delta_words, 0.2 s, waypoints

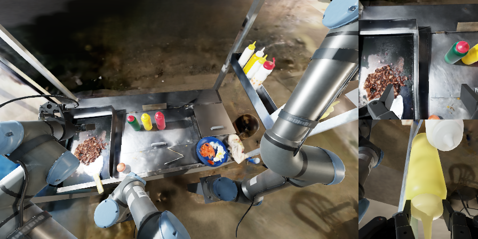R 596 350 272, 28 87 -40, 82 1 58, 44. L -408 562 243, -9 87 49, 99 1 15, 88. Camera 982, 7 88 47, 100 -8 0

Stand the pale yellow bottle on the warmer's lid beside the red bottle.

R left 15 up 6 near 1 ccw 5 close 40
